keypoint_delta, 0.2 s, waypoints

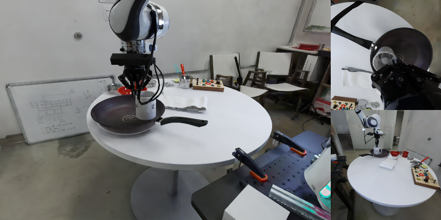R -112 273 652, -1 100 -3, -100 -1 1, 6. Camera 402, 1 45 89, 100 -2 0

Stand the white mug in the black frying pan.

R489521506496499507508500508
